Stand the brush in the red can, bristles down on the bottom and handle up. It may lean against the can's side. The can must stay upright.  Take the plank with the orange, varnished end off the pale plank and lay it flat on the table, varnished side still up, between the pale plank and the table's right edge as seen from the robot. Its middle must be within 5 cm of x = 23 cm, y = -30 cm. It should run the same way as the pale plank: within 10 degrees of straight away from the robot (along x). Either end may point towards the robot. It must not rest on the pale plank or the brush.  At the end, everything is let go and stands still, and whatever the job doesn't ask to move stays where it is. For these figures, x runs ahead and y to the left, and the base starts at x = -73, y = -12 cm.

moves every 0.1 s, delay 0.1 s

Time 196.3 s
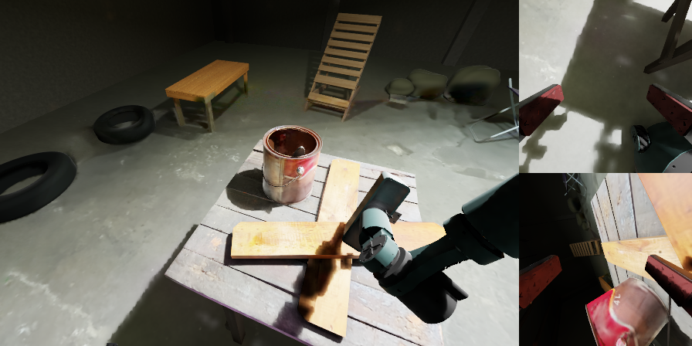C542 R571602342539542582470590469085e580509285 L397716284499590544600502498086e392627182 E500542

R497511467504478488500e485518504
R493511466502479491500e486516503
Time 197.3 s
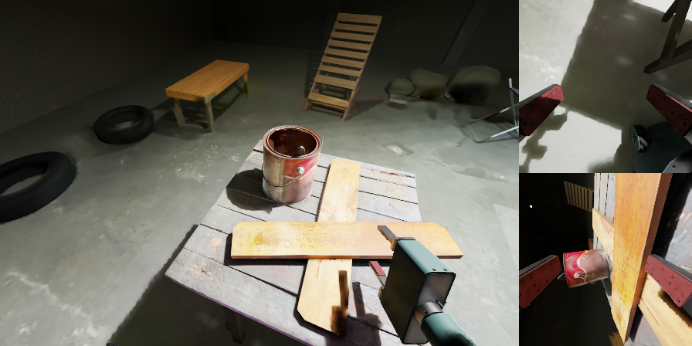C542 R565609315500537593500593463085e571520287 L397716284499590544600502498086e392627182 E500542

hold
hold
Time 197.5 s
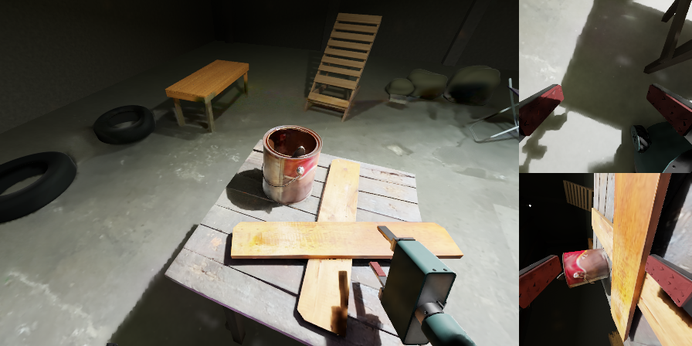C542 R565609315500537593500593463085e571520287 L397716284499590544600502498086e392627182 E500542

hold
R500506502
R501512504
R501514505
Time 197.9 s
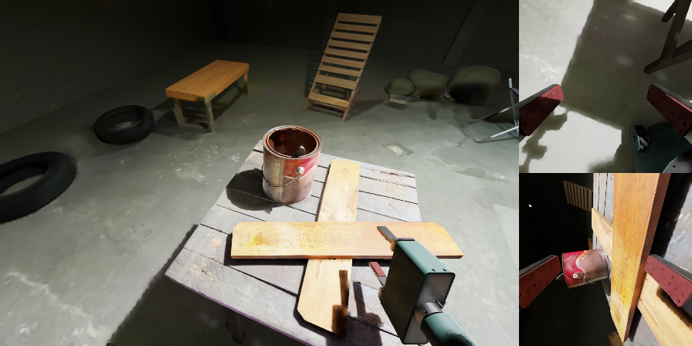C542 R565611316500537593500593463085e571522288 L397716284499590544600502498086e392627182 E500542

R501513505500501500500
R501513505
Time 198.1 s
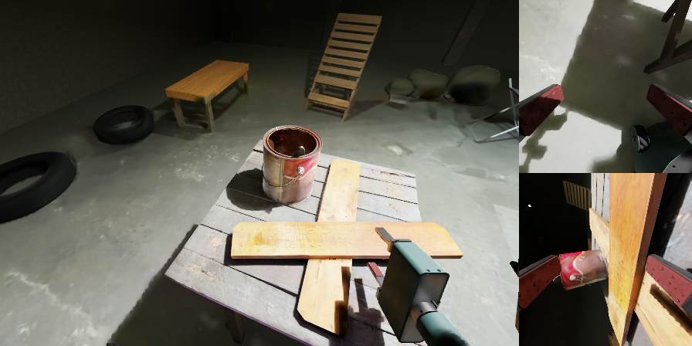C542 R565614317500537593500593463085e570524289 L397716284499590544600502498086e392627182 E500542

R501514505
R501514505
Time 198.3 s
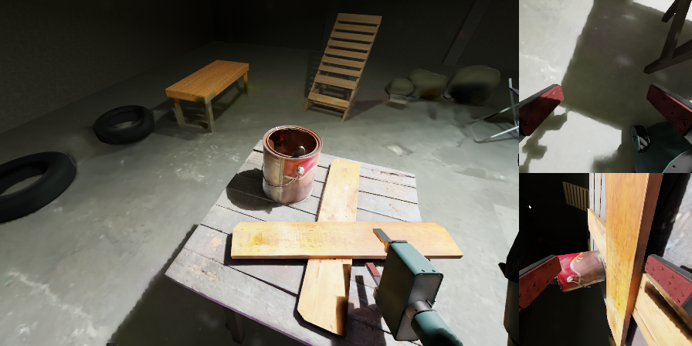C542 R566616319501537593499593463085e570527289 L397716284499590544600502498086e392627182 E500542

R500510504
R500509506
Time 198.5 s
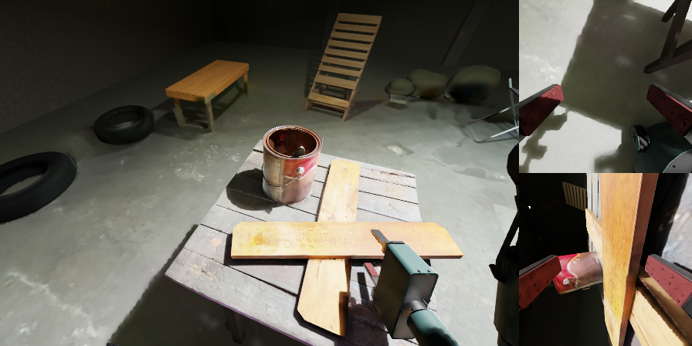C542 R566619319501537593499593463085e570529290 L397716284499590544600502498086e392627182 E500542

R500510509
R500511510
